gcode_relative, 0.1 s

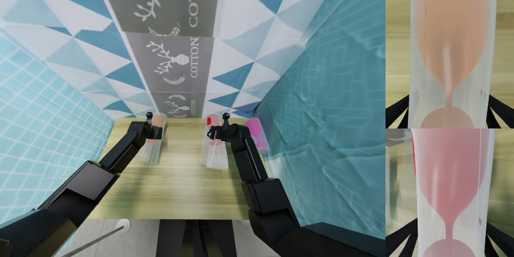R 488 -99 123, 31 41 -86, 4 -91 -42, 82. L 507 259 95, 28 1 -96, -3 -100 -2, 87. Base. Camera 220 25 667, 50 0 -87, 0 -100 0

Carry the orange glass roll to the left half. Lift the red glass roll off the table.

T1 G91 G1 X-1.2 Y3.3 Z0.4 A0.7 B0.0 C-0.1 S77.2
T2 G91 G1 X-1.7 Y13.5 Z0.8 A1.1 B0.0 C0.7 S83.9
